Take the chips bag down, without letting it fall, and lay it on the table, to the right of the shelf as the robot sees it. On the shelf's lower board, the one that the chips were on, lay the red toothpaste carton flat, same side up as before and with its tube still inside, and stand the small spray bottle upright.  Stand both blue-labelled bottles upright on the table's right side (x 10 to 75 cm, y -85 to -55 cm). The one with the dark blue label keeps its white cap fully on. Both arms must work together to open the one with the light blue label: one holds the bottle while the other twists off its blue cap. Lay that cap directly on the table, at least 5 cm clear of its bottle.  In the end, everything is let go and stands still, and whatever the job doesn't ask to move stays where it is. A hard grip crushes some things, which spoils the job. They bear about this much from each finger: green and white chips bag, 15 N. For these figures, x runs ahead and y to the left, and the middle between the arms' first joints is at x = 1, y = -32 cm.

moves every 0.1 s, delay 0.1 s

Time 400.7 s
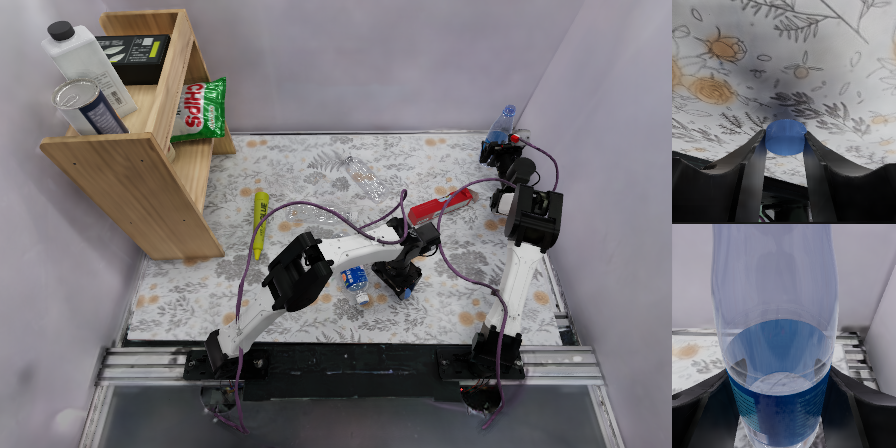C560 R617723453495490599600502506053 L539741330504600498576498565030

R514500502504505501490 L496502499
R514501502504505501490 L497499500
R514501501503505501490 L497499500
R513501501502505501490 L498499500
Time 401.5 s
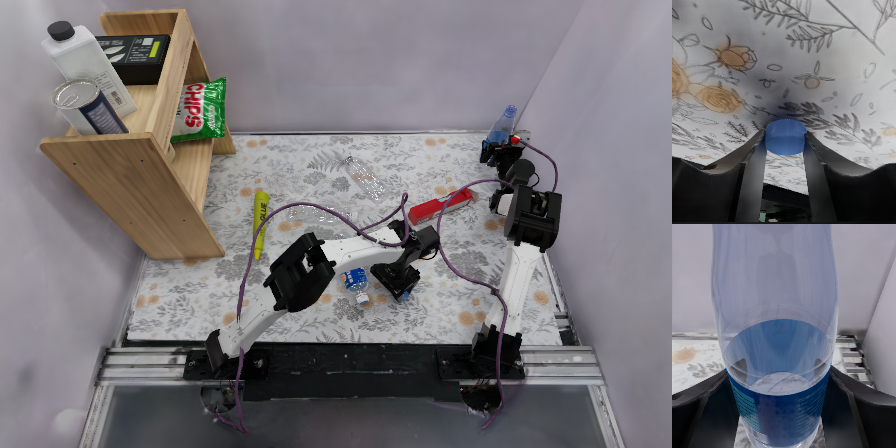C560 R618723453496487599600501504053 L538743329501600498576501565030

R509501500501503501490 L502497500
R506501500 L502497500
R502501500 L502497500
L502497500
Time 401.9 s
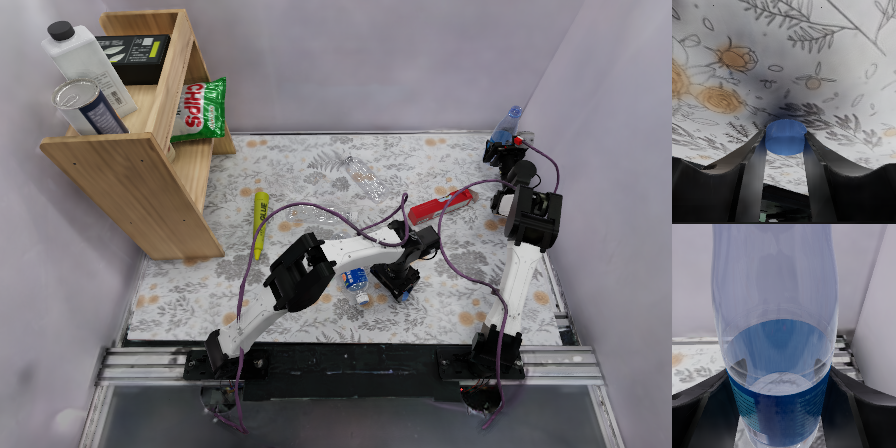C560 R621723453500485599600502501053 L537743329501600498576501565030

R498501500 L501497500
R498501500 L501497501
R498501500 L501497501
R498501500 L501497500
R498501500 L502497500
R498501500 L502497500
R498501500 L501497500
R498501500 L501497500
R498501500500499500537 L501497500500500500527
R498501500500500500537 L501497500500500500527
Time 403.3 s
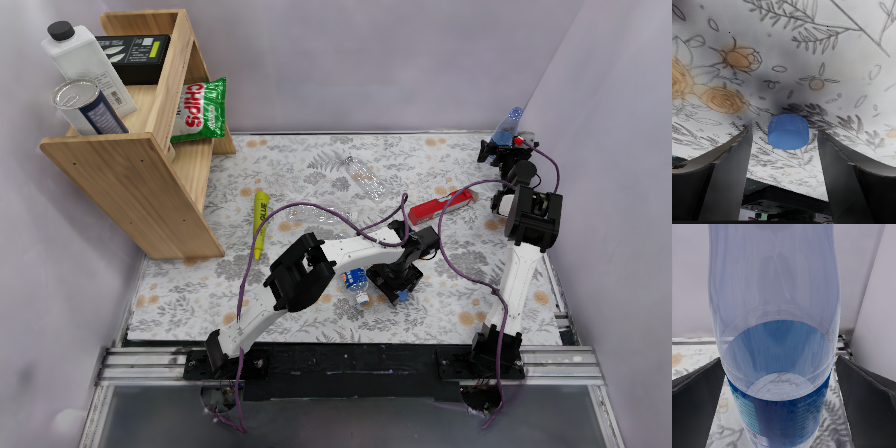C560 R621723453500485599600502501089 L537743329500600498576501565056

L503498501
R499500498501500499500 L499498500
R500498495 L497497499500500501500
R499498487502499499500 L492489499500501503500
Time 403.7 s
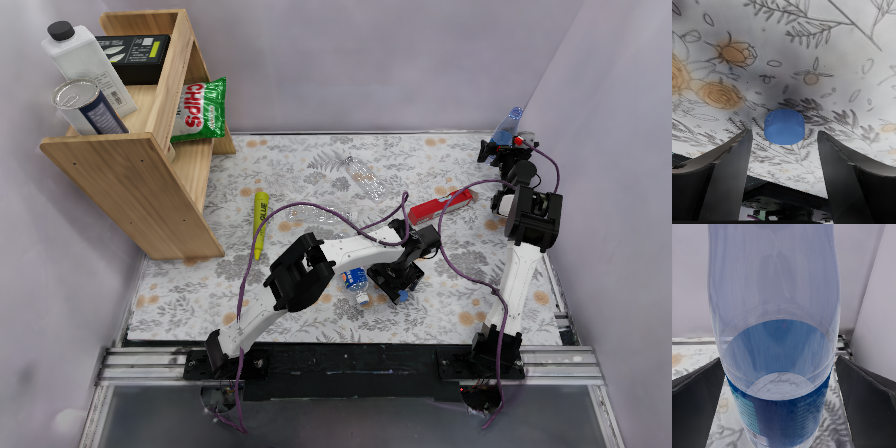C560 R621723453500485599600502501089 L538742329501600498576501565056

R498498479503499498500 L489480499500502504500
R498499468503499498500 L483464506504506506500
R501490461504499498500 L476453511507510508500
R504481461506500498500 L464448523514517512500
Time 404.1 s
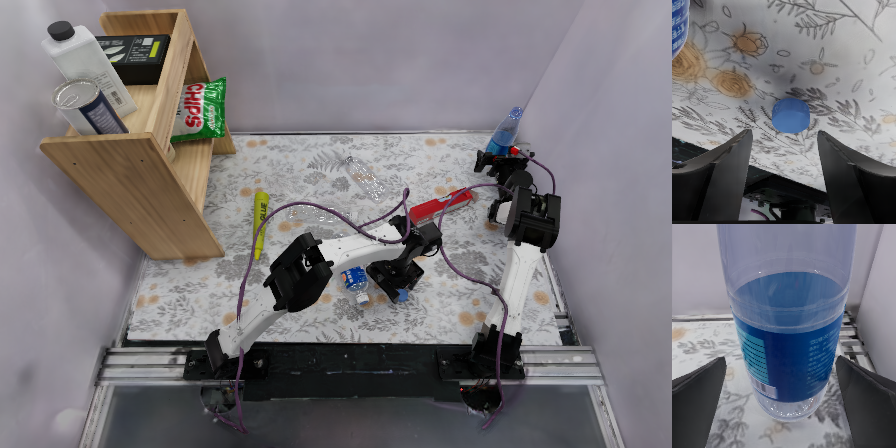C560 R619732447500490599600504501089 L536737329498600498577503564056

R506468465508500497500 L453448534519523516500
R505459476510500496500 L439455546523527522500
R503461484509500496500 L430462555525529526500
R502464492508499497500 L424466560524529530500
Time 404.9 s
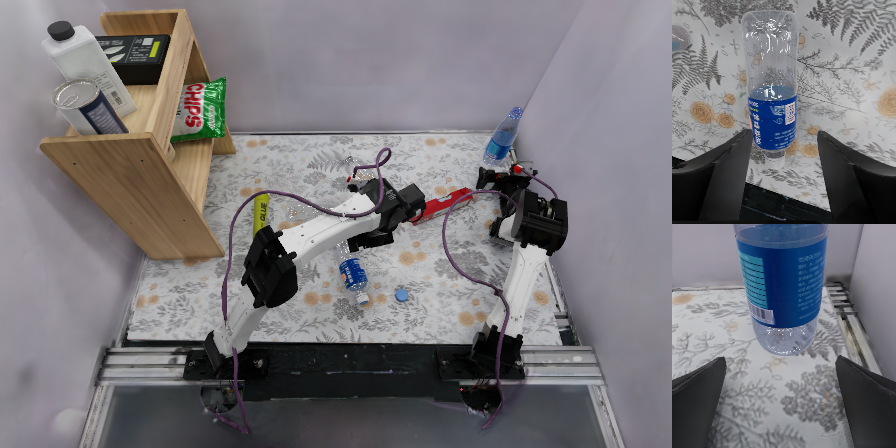C560 R620734435500491600600504500089 L507711353474588540595515528056

R503470498506500498500 L428466567519521541500
R503472499505500498500 L430464568519519542500
R502479499504500498500 L432461567519516543500
R501491499 L434457567518513543500
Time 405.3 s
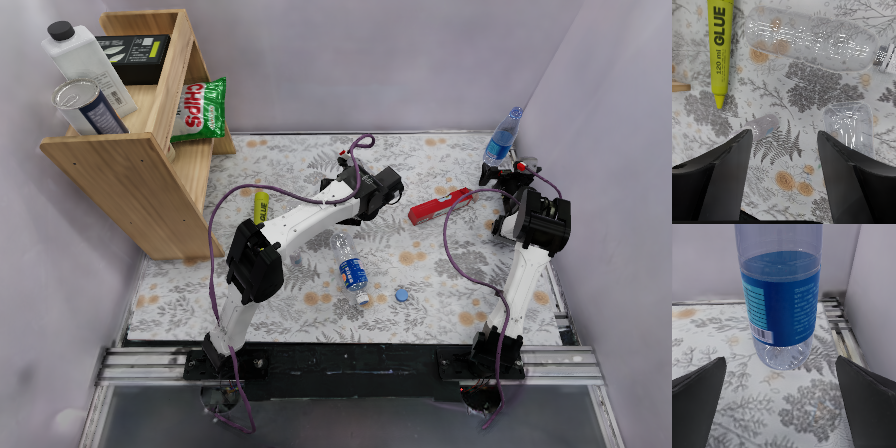C560 R621727435500486599600503500089 L487702370457569558589544514056

R499504499 L436455566517509544500
R499510499 L436455564515504542500
R499510500 L436455562513499539500
R500509500 L436455558510495536500
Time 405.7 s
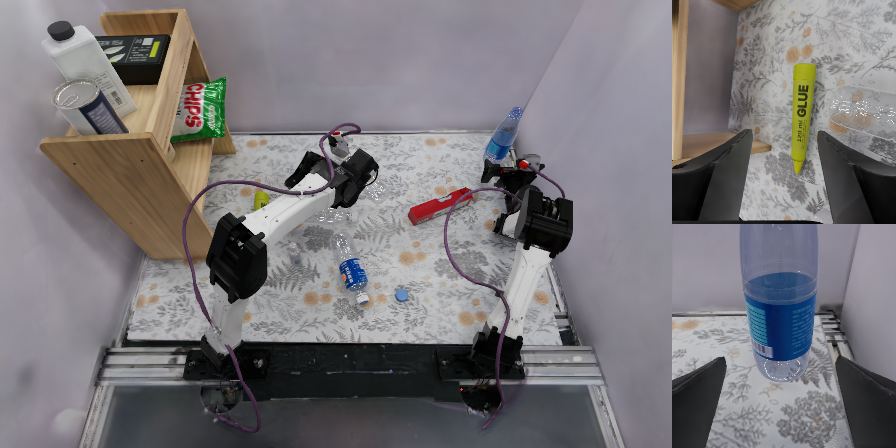C560 R621724435500484599600502500089 L468693388443543570569572512056

R500508500 L436455554508492533500
R500508500 L437456548506489531500
R500508500 L439458544505487529500
R500508500 L443464539504486526500
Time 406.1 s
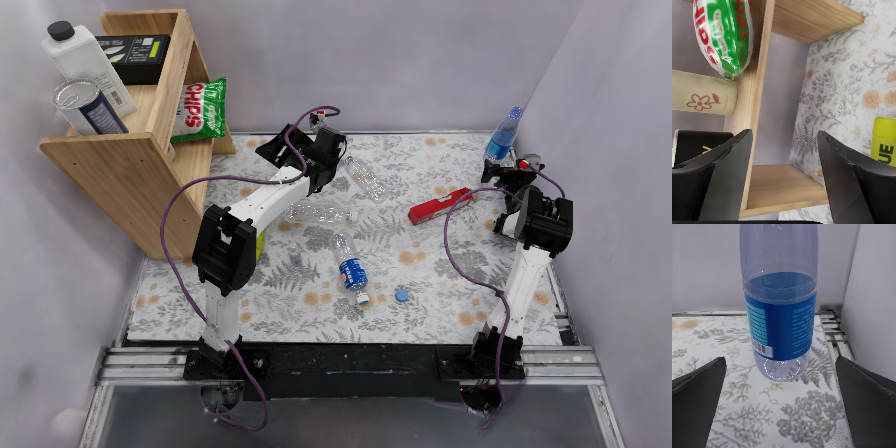C560 R621724435500484599600502500089 L449682404430521568544588518056

R500508500 L448476536501486524500
R500507500 L457494531498487520500
R500506500 L465503527497489516500
R500506500 L477503519499492510500
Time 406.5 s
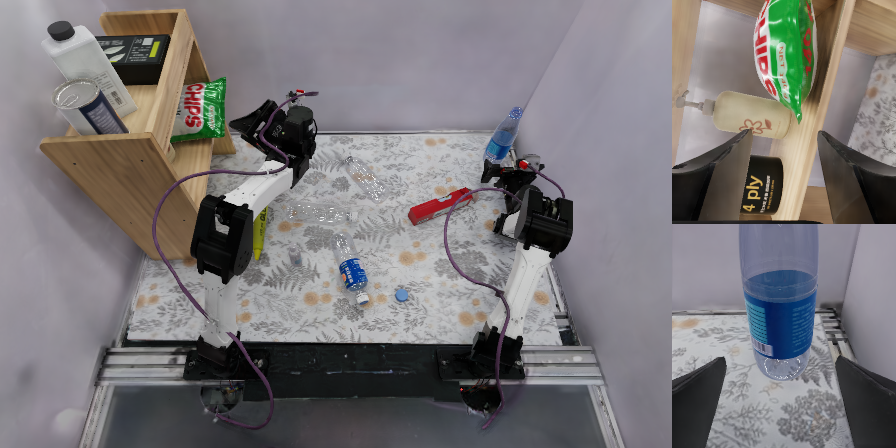C560 R621725435500485599600502500089 L433674415420504560521595523056

R500505500 L485498513502495505500
R500504500 L491498507503496502500
R500503500 L494501504503497501500
L496506504502498501500
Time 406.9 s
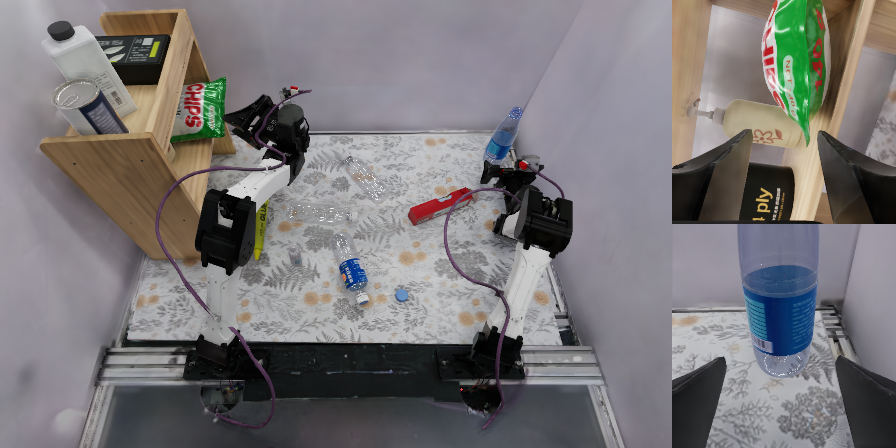C560 R621726435500486599600502500089 L429673419417499556514596523056

L496510504
L496512504
L496513505
L497513504
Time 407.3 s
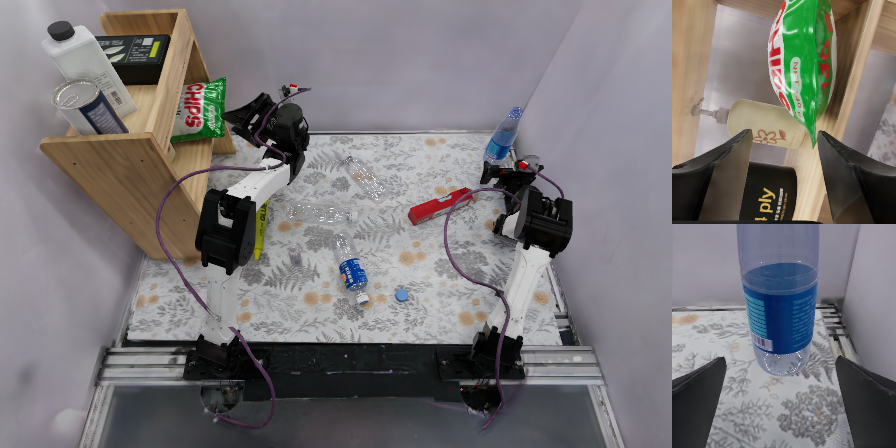C560 R621726435500486599600502500089 L429672419417498556514596524056

L497509503
L499503500
hold
hold
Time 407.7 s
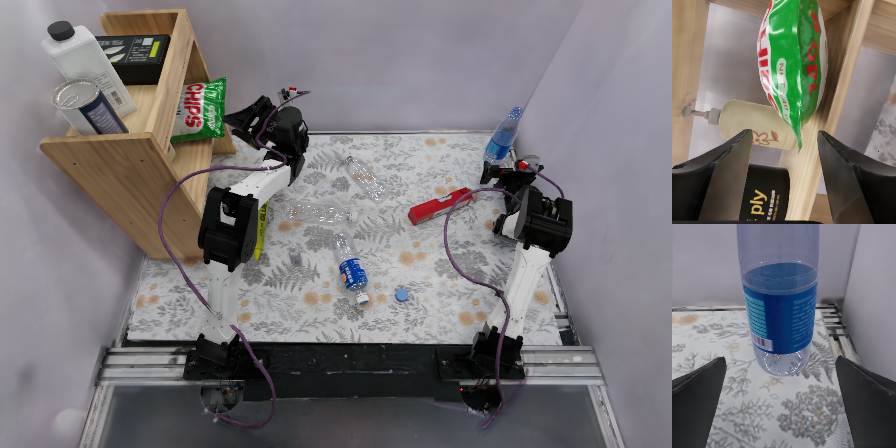C560 R621726435500486599600502500089 L428675420416498555513596524056

hold
hold
hold
L496500502499499500535
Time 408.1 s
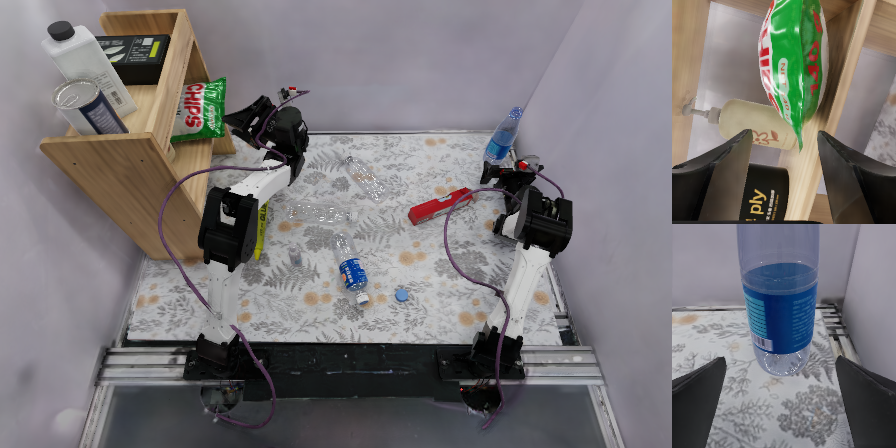C560 R621726435500486599600502500089 L428675420416497555513596525056

L492501504498497500535
L481501511497494500525
L471501519497491500500
L463502526498489500500
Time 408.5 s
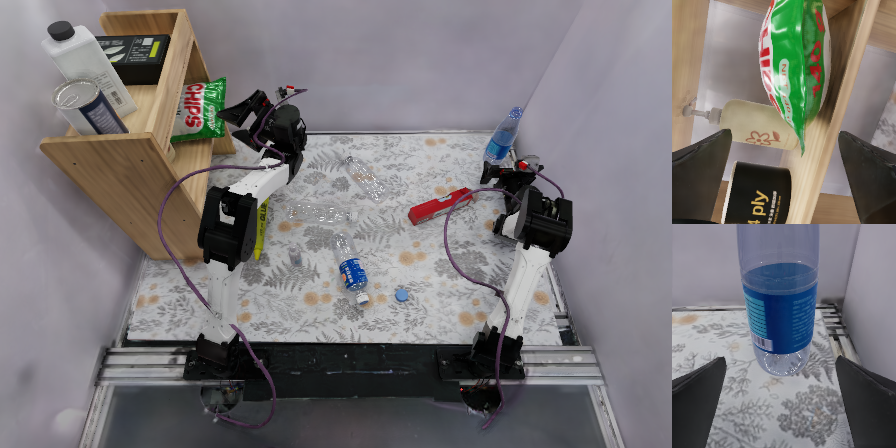C560 R621726435500486599600502500089 L425674421415498552512596524090

L458506528498488500500
L461507526497489500500
L465505523497490500500
L473503518497492500500
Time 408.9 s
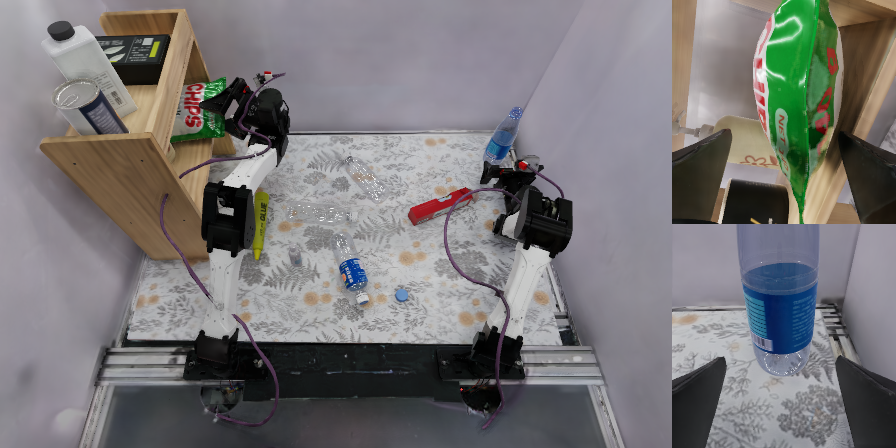C560 R621726435500486599600502500089 L412675429409498541509596526090

L479501514498494500500
L487502509499497500500
L491501506
L494500503
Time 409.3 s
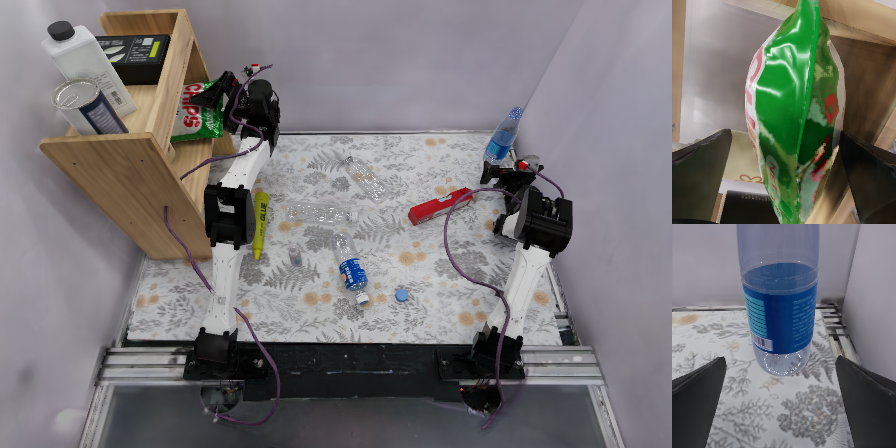C560 R621726435500486599600502500089 L405675433406498535508596527090

L497499502
L498499502
L497499502
L497499502
L498499502
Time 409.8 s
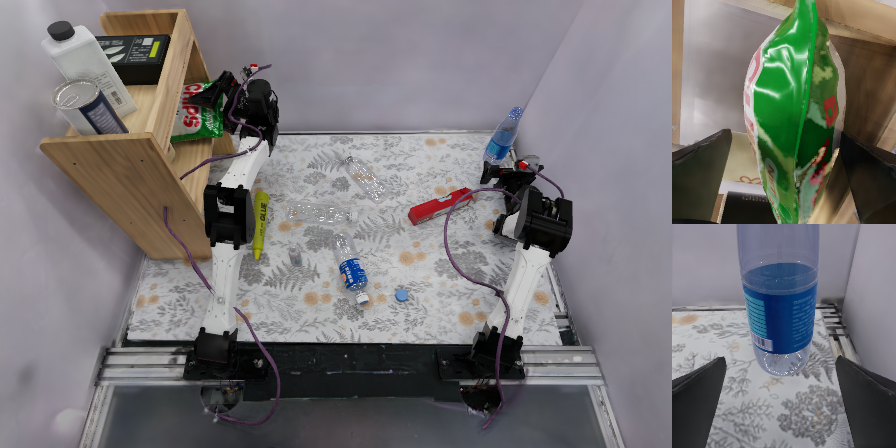C560 R621726435500486599600502500089 L405675434406498535508596527090

L498500501
hold
hold
hold
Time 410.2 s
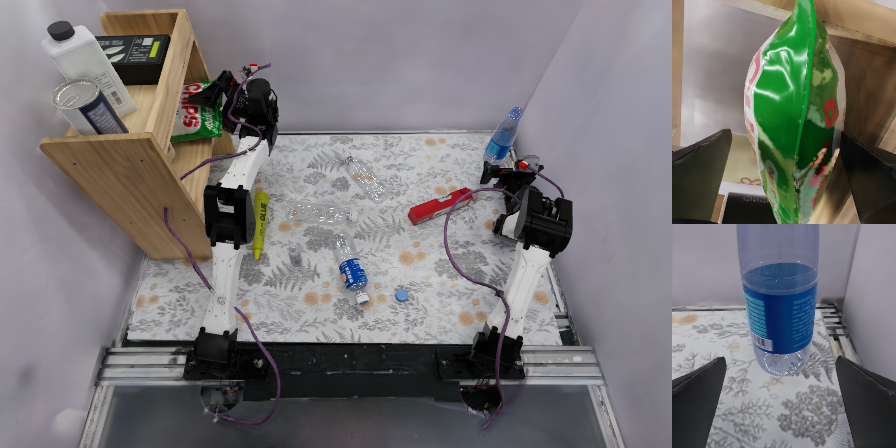C560 R621726435500486599600502500089 L404675434406498535508596526090

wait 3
L503499499502501500500
L506498498
L506498496501502500500
L506498495
L500497497
L495497500498500500500
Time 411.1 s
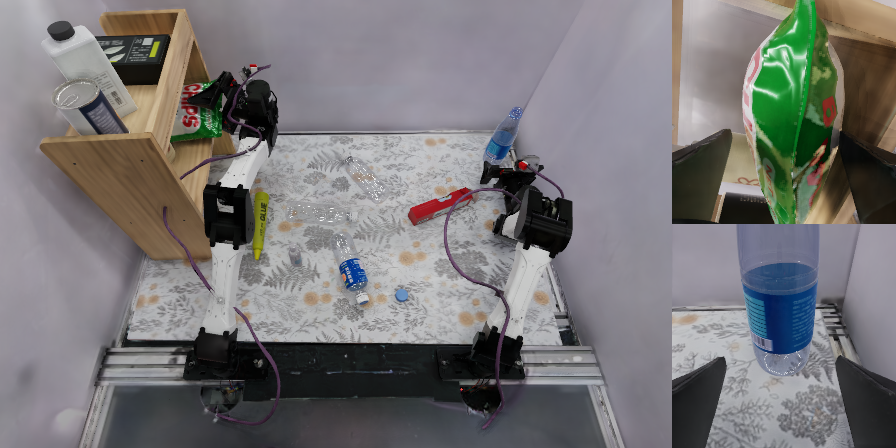C560 R621726435500486599600502500089 L404676434406498535508596527090

L493497501
L492496501499499500500
L494498501
L498500502
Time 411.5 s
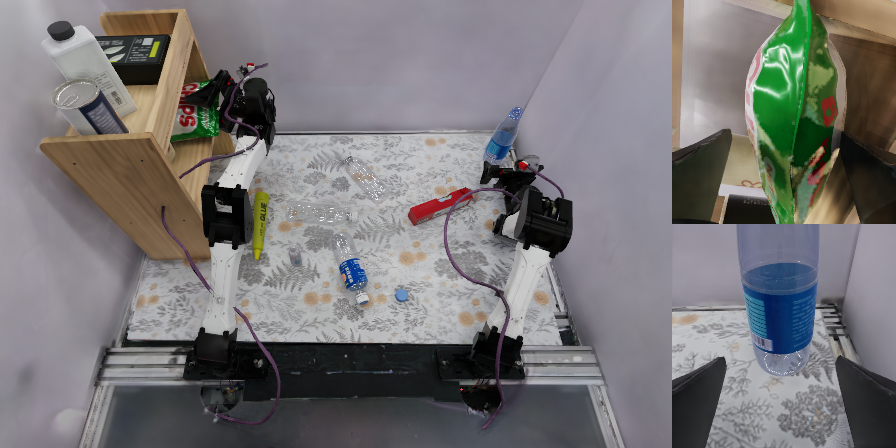C560 R621726435500486599600502500089 L402675433406498534508596527090

L502500502
L502500502
L502500502
L502500502
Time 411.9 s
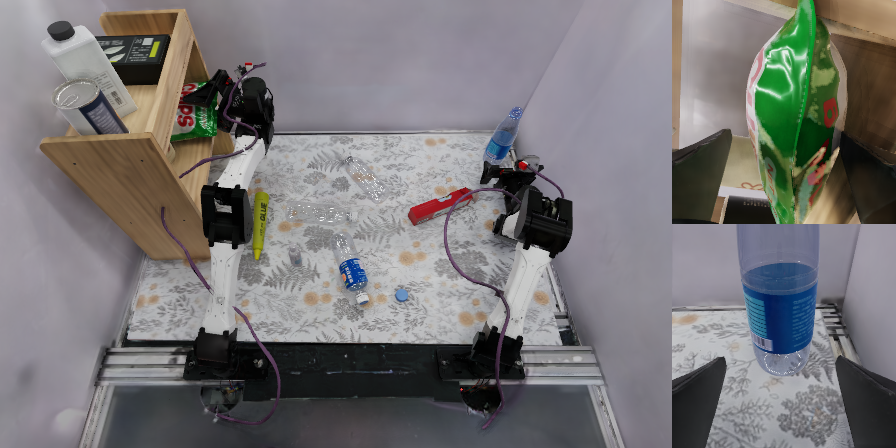C560 R621726435500486599600502500089 L402674433406498534508596527090

L502500501
L502500501
L502500501
L502500501
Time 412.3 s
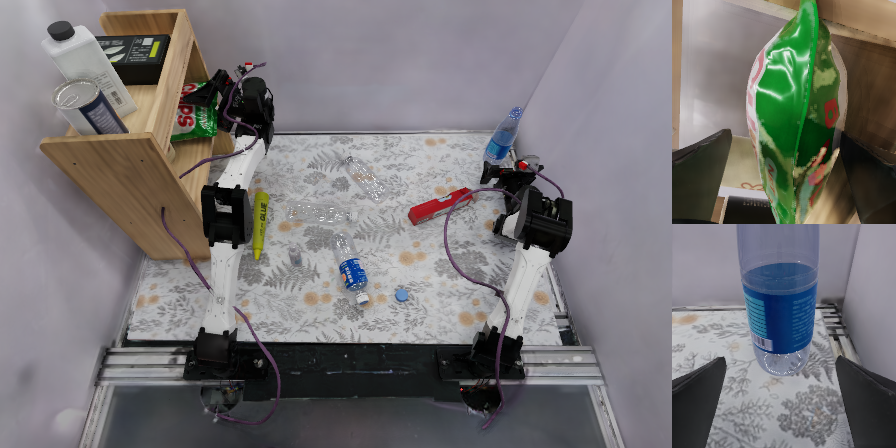C560 R621726435500486599600502500089 L402674434406498534508596527090

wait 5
L501500500500500500495
L501500500500500500495
L500500500500500500490
L500500500500500500490
L500500500500500500490
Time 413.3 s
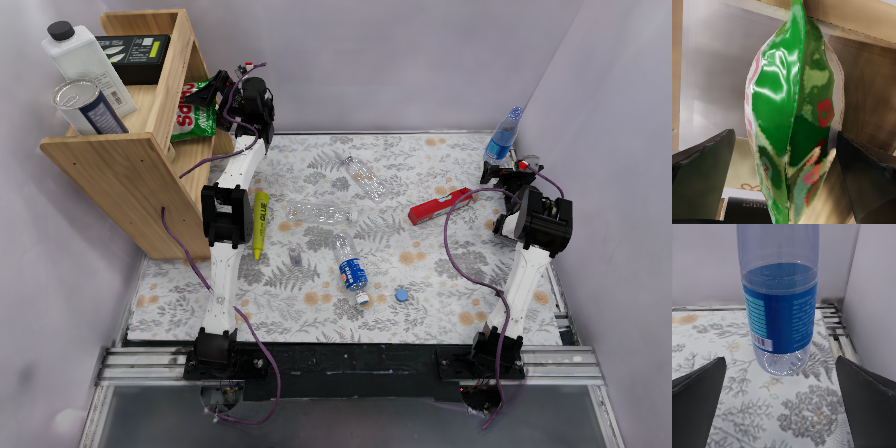C560 R621726435500486599600502500089 L402674434406498534508596527082

L500500499500500500490
L500500499500500500490
L500500499500500500490
L500500499500500500490
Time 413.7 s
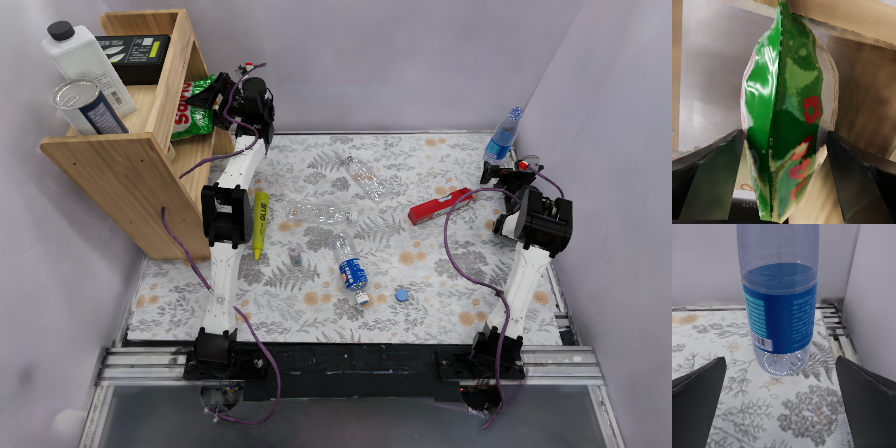C560 R621726435500486599600502500089 L402675434406498534508596527069

L500500499500499500490
L500500499500499500490
L500500499500500500490
L499500499500499500490
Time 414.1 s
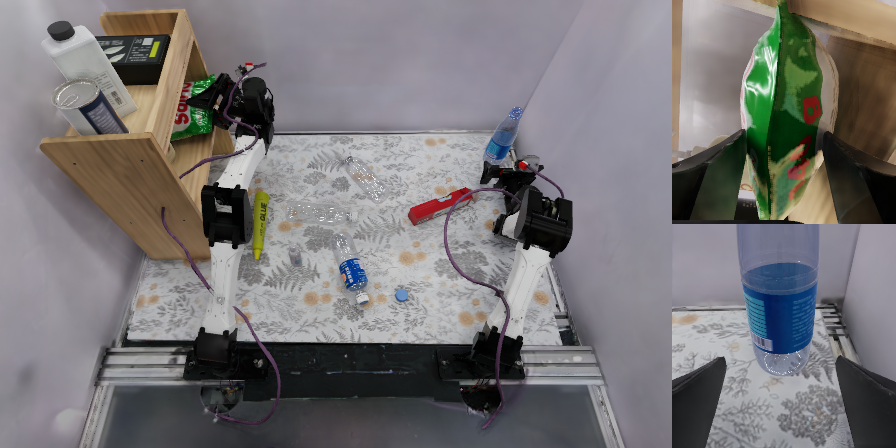C560 R621726435500486599600502500089 L402675434406498534508596527062

L499500499500499500495
L500499499500500500495
L500499499501500500495
L500499499501500500505
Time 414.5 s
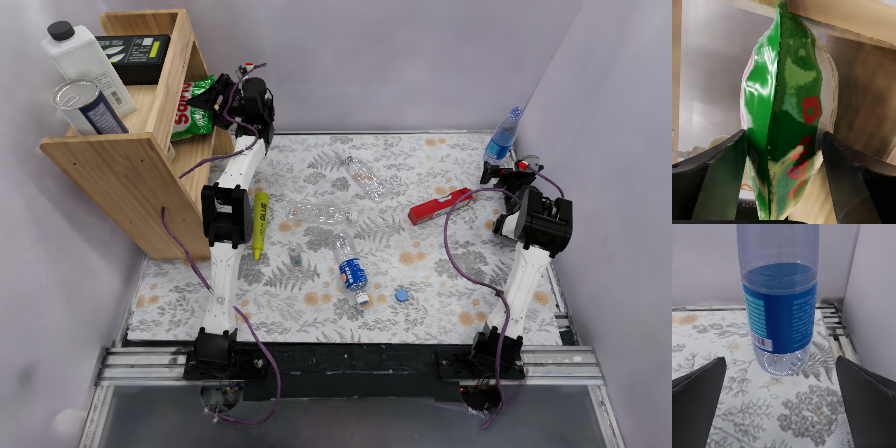C560 R621726435500486599600502500089 L402675434406498534508596526061

hold
hold
hold
hold
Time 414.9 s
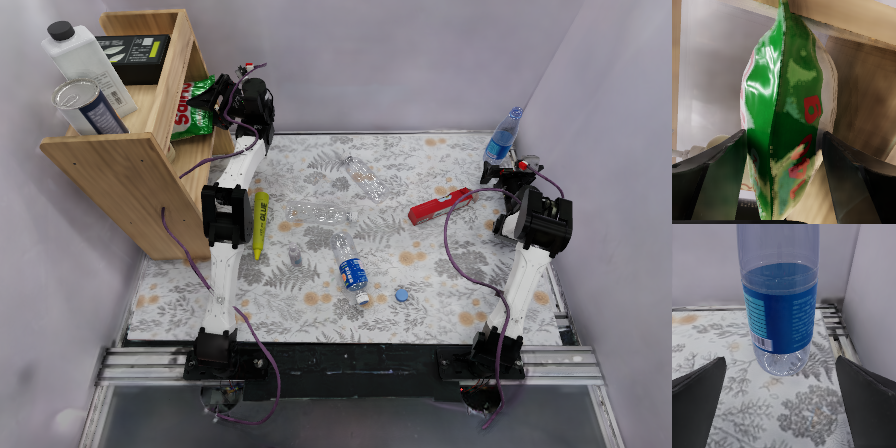C560 R621726435500486599600502500089 L402675434406498534508596527061

L501496499
L501494499499500500500
L505488498500501500500
L508482496
L516479493501503500500
